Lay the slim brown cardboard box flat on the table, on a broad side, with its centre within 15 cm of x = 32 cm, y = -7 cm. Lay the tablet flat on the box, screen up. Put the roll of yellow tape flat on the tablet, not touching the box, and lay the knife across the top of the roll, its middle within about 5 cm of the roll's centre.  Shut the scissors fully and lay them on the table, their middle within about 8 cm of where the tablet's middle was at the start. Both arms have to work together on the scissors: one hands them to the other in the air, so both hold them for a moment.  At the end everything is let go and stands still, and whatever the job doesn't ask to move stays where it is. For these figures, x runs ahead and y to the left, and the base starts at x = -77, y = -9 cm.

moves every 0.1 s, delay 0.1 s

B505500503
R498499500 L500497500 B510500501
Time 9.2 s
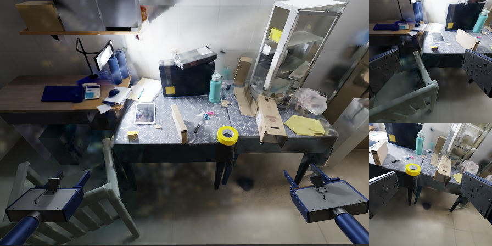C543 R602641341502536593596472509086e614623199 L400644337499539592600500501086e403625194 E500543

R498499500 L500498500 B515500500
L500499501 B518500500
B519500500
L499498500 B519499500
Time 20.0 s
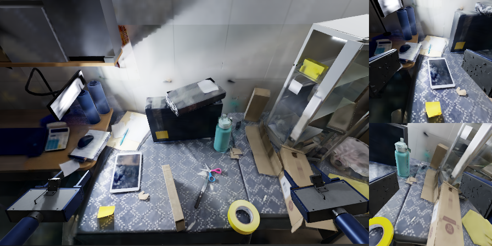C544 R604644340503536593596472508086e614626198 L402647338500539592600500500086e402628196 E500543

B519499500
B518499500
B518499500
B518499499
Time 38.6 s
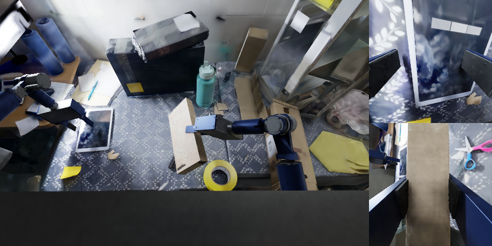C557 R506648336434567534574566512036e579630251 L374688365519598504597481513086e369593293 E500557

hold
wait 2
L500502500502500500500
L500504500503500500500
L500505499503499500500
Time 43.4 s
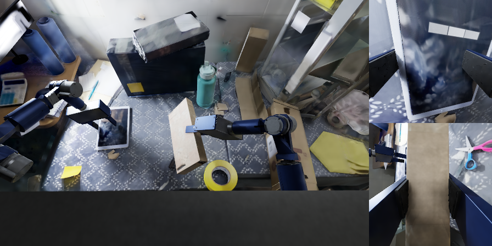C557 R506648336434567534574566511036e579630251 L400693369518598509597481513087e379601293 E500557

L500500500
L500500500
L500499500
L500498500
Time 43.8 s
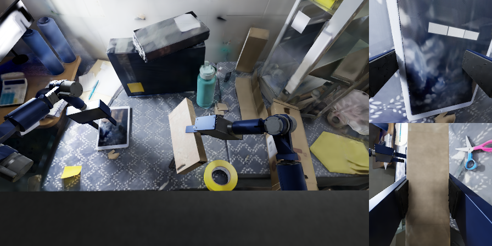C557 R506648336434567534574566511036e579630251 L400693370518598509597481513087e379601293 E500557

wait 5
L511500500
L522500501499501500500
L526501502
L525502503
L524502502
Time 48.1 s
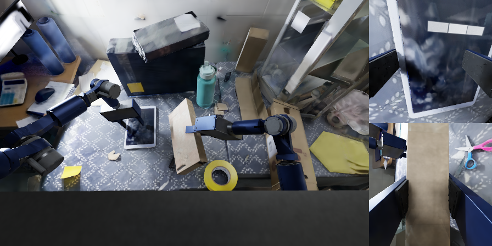C557 R506649336434567534574566511036e579630250 L435693371518598507598481507087e399601299 E500557

L504480530513499507500
L507479535516499508500
L507479535516499508500
L508479535516499507500
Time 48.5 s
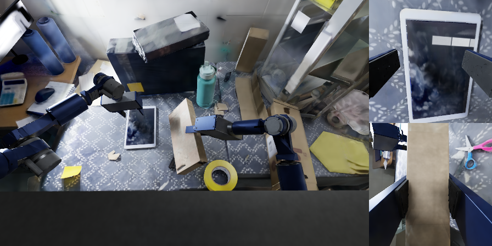C557 R506649336434567534574566511036e579630250 L436683383508596526599490507087e399601299 E500557

L508479535516499507500
L508478535516499508500
L507478535516498508500
L504488519508499504500
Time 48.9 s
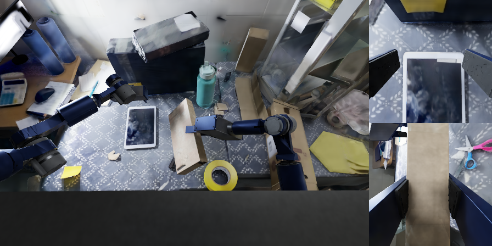C557 R506649336434567534574566511036e579630250 L439675398497588548600499507087e403601300 E500557

L501496505
hold
hold
hold
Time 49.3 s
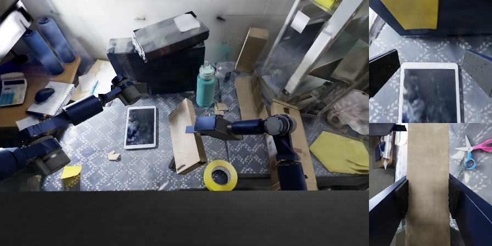C557 R506649336434567534574566511036e579630250 L442673401496586552600500507087e406600301 E500557

L499504502
L499509505
L499511505
L499511505
L499511505
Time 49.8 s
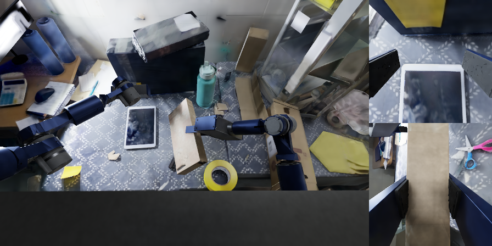C557 R506649336434567534574566511036e579630250 L440677403495586551600501508087e408599301 E500557

L499511506
L500510506
L500509506
L499510505
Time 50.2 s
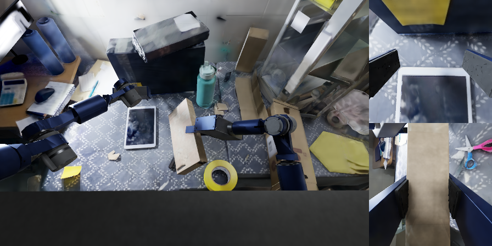C557 R506649336434567534574566511036e579630250 L439682405495586551600501508087e412597303 E500557

L499511505
L500510506
L500509506
L501508506
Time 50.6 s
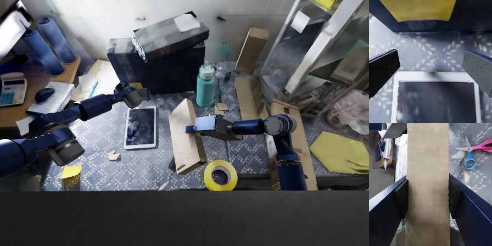C557 R506649336434567534574566511035e579630251 L438687407495586551600501508087e418593305 E500557

L502507505501500500500
L500508504
L500506501502500501500
R500497500 L502503500504500501500
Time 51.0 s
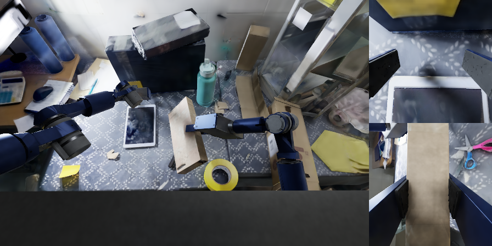C558 R505647336434568533574566512035e578630252 L437688409494585552600502509087e422590306 E500557

R500497500 L501505498504500500500e477530488
R500497500 L495509495503500501500
L498507497504500501500
L499506497503500500500
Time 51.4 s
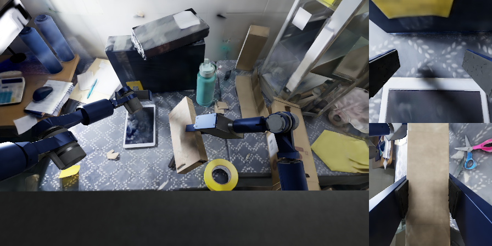C558 R505647336434568533574566512036e578630253 L438689409494581558600501509087e417597303 E500557

L499503498
L499502499
hold
hold
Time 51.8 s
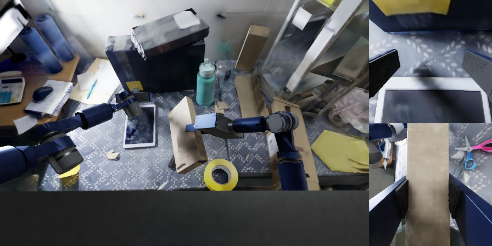C558 R505647336434568533574566512036e578630253 L439689409494580559600501508087e415601301 E500557

L500502501507500501500
L500504501514500501500
L498506497509501502500
L498504498
L500503500
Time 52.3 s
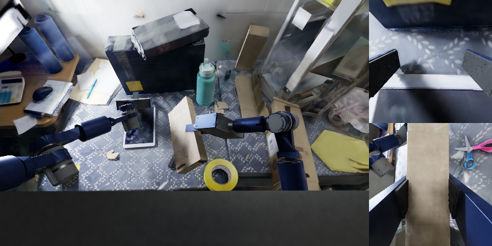C558 R505647336434568533574566512036e578630253 L438692408493573568600502509087e412607296 E500557

L501502501
L500502500e504503497
L500502500e504503497
L501503499
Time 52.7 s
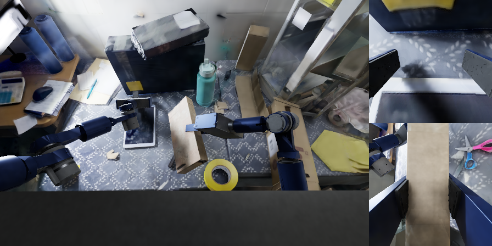C558 R505647336434568533574566512036e578630253 L437691409493572569600502508087e413607296 E500557

L501503500
L500503500
L500502500
L500500500
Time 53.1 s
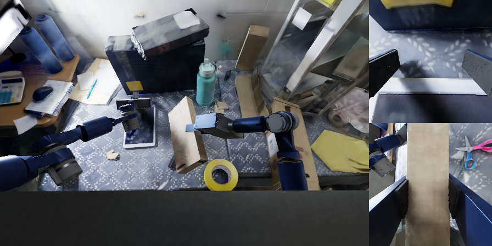C558 R505647336434568533574566512036e578630253 L438692409493572569600502508087e414607296 E500557

hold
hold
hold
L500501498
L501501495
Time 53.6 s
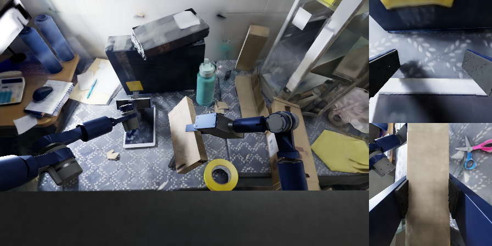C558 R505647336434568533574566512035e578630253 L438692409493572569600502508087e414607296 E500557

L501502495
L499503496
L501503491
L502504484
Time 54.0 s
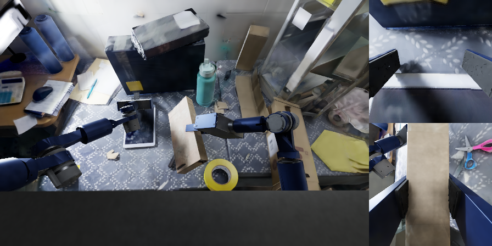C558 R505647336434568533574566512035e578630253 L439692407493572569600501509087e412609294 E500557

L501506479499500499500
L501506476497500499500
L501504475496500500500
L501503474496500500500
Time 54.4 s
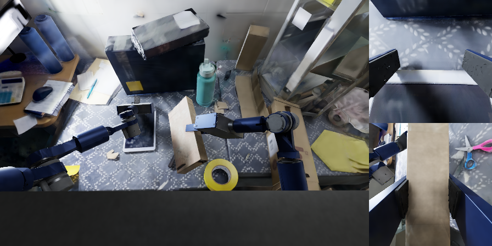C558 R505647336434568533574566512035e578630253 L441692400495573569600500508087e407614289 E500557

L501504476496500500500
L501505475496500500500e496513483
L502504475496500500500e497513483
L502503474496500500500
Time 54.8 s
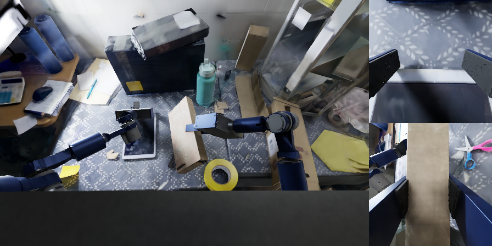C558 R505647336434568533574566512035e578630253 L441692390495576565600500508087e403619283 E500557

L501504475496500500500
L501506476495500500500
L502505475495500500500
L502503474496500500500
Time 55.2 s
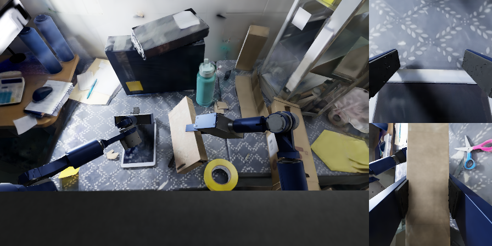C558 R505647336434568533574566512035e578630253 L442693380495579561600500508087e400622278 E500557

L502503473496500500500e499510483
L502502474496500500500e501510482
L502502473495500499500
L502502473495500499500
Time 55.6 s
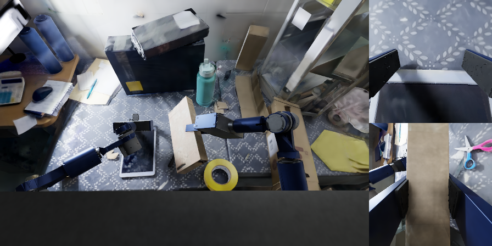C558 R505647336434568533574566512035e578630253 L443693370495582556600501507087e399625272 E500557

L502501475
L503502474
L502502474
L502502474e501509477
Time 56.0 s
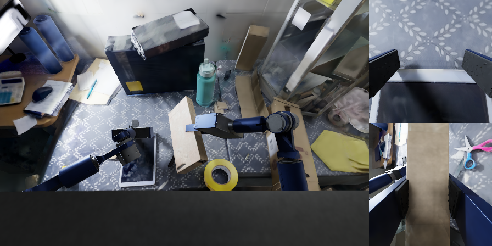C558 R505647336434568533574566512035e578630253 L444693359496584554600500507087e398628266 E500557

L502502474499500499500e502510474
L502502475
L502502477
L502502480
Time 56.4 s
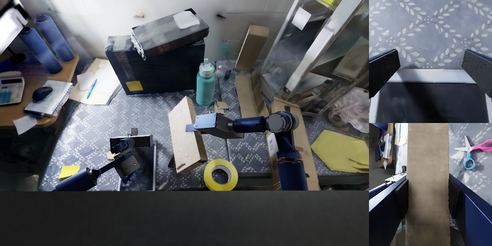C558 R505647336434568533574566512035e578630253 L445693349496584554600500507087e397631257 E500557

L501502483499500499500
L501502491e504504486
L501502492e506504486
L501502489
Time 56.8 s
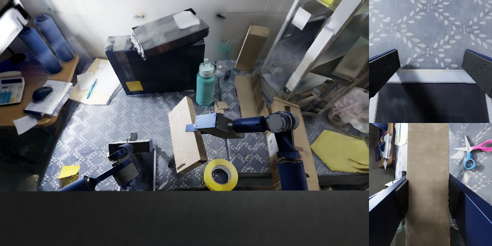C558 R505647336434568533574566512035e578630253 L446693344497584554600499507087e397632252 E500557

L500502490
L500502492
L501502493499500499500
L501501493e503502489
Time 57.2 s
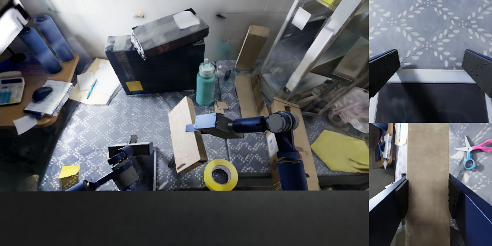C558 R505647336434568533574566512035e578630253 L446693342497584554600499507087e398633249 E500557

L500501492e504503488
L500502493
L500502496
L500502497
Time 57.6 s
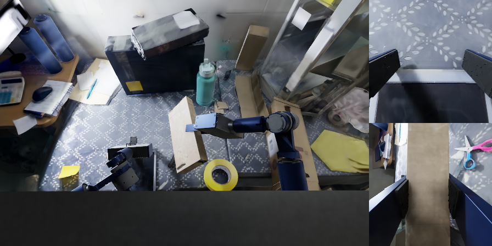C558 R505647336434568533574566512035e578630253 L446693340498584554600498506087e399634246 E500557

L500502498
L500501498
L500500500
hold
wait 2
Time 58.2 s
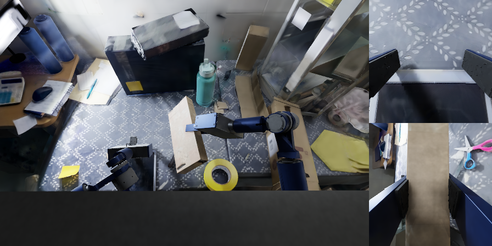C558 R505647336434568533574566512035e578630253 L446693339498585553600498507087e399634246 E500557

hold
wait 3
L500490500500500500469
L500478502500500500469
L501475485505505504488
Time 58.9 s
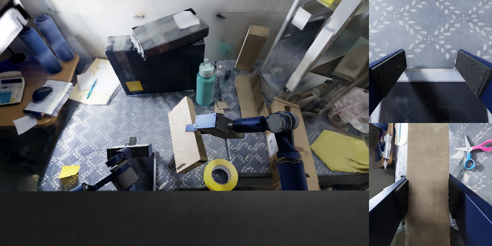C558 R505647336434568533574566512035e578630253 L445691338497585552600499507063e398634245 E500557

L501475468510510507500
L499477462511512508500e488501449
L499476462512512508500e491498444
L500478462511511508500
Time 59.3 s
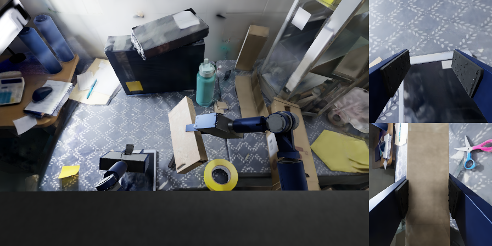C558 R505647336434568533574566512035e578630253 L446680327498577564599509493057e393633232 E500557

L501477463511511508500
L500477464511510508500e489487450
L499476464511510509500e492483446
L500477461511509509500
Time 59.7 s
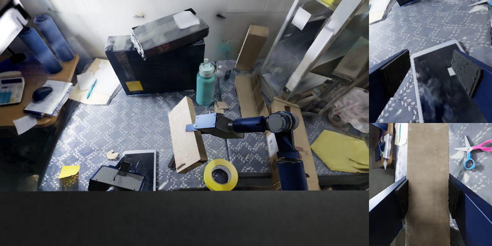C558 R505647336434568533574566512035e578630253 L446669311500564577595524480057e386629213 E500557

L500476462511509509500
L501476463511509509500e484476461
L500476464512509510500e487473460
L500477461512509510500
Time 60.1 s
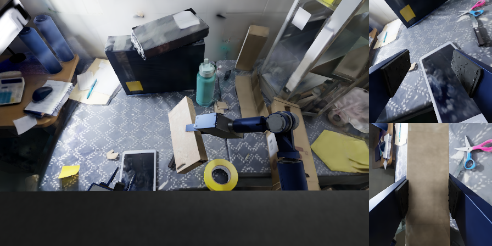C558 R505647336434568533574566512035e578630253 L446658296503550587588540474057e380620197 E500557

L501476464512508510500
L501486479507504506500e494485484
L500496495e501492489
hold
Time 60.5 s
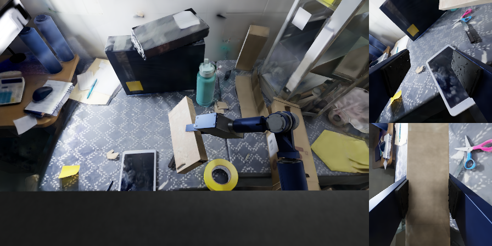C558 R505647336434568533574566512035e578630253 L446652284506539592580553472057e375613189 E500557

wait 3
L500502500500501501500e500501501
L501506498501501504500e502502501
L501511495503501508500e506505502
L500516492504501511500e508507503
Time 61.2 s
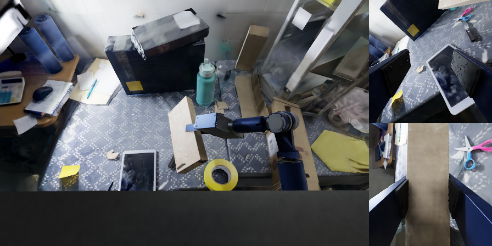C558 R505647336434568533574566512035e578630253 L446653283505539592577557472057e376613188 E500557

L500519491506501514500e511508504
L500521490507502517500e513509504
L499523489508502519500e514510505
L499523489508503519500e515511507
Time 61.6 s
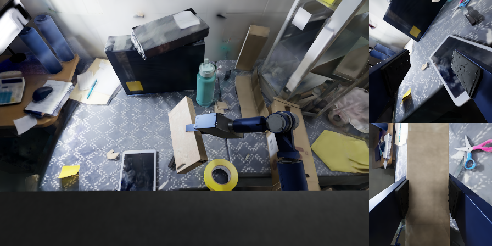C558 R505647336434568533574566512035e578630253 L446662278500531595562575476057e381616190 E500557

L499523488509503520500e515511508
L498522487509503520500e517511508
L499519487509504519500e517510508
L500518487509505518500e516510509
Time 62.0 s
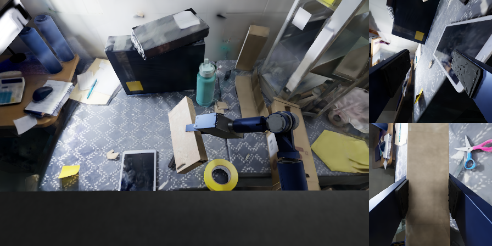C558 R505647336434568533574566512035e578630253 L445672272497518598535592484057e388620193 E500557

L501516488508505516500e516510509
L501514488507505514500e516509509
L501511489506504512500e514508509
L502508490505504510500e513507508
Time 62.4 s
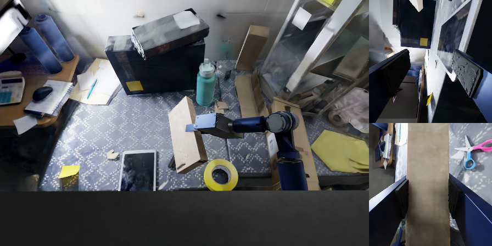C558 R505647336434568533574566512035e578630253 L445678267502507600512599493057e394624197 E500557

L502507492505504508500e511505506
L501505494503503506500e509504505
L501502497501501503500e504502503
Le503501501
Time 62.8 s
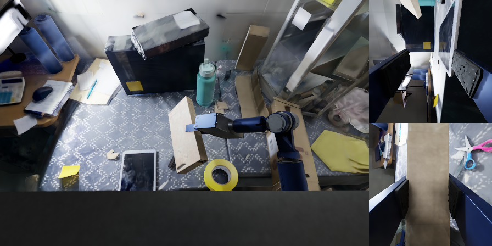C558 R505647336434568533574566512035e578630253 L445681264506502600500600498057e397626199 E500557

hold
hold
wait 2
L502514506
L503528512
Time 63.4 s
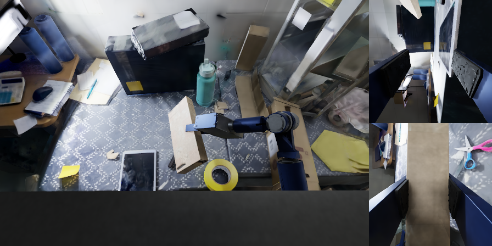C558 R505647336434568533574566512035e578630253 L446682264507501600500600499057e399627200 E500557

L503522512
L502511516
L502507521
L501504513
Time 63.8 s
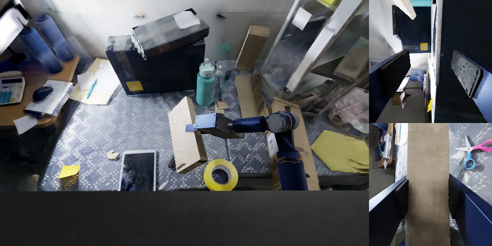C558 R505647336434568533574566512035e578630253 L447690269507501600500600499057e407630207 E500557

L501502512
L501501515
L501500515
L500501512
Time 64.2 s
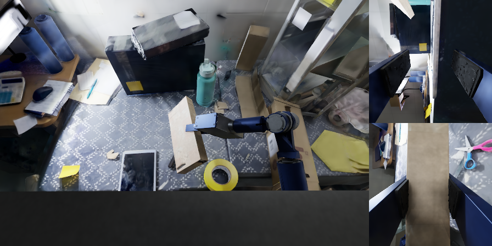C558 R505647336434568533574566512035e578630253 L448691275506501600501600499057e407631210 E500557

L500501509e502500501
L500500507e503500500
L501500505
L501501506
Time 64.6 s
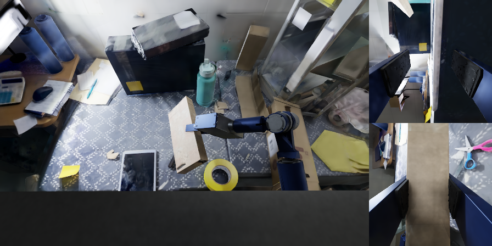C558 R505647336434568533574566512035e578630253 L448691279506501600500600499057e406631211 E500557

L500501506
L500500505
L500500504
L500500502
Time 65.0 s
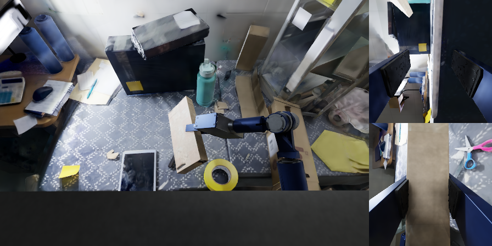C558 R505647336434568533574566512035e578630253 L448691281506501600500600499057e406631211 E500557

hold
hold
hold
L500501500500499500460
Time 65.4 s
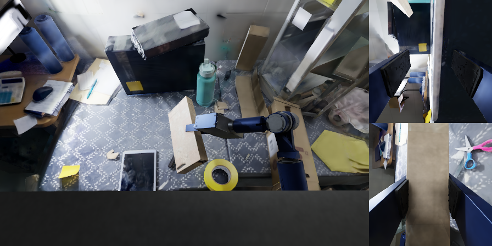C558 R505647336434568533574566512035e578630253 L448691282506501600500600499057e406631211 E500557

L500501500500499500460
L501500500500500500467
L500500501500500500479
L500499500501500500494
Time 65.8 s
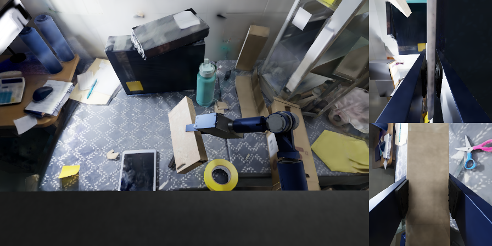C558 R505647336434568533574566512035e578630253 L448692281506502600500600498007e406631212 E500557

L500499500501500500494
L500500500500500500494
L500482500
L500465500
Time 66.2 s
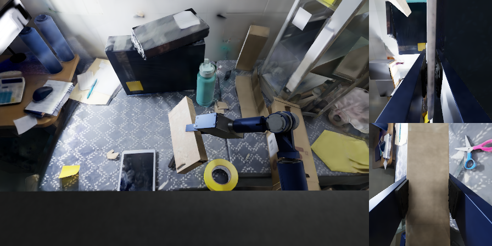C558 R505647336434568533574566512035e578630253 L447691282506502600500600498007e404631211 E500557

L494462501
L487466504
L480468507e466483481
L476470511e467482484
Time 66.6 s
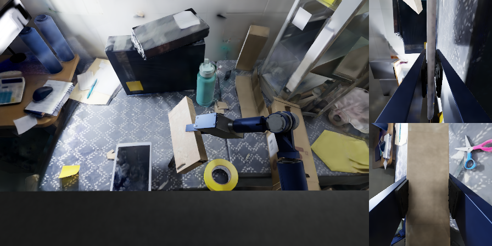C558 R505647336434568533574566512035e578630253 L444675284506502600500600498007e389625202 E500557

L474469512
L475469512
L486482507
L497497500
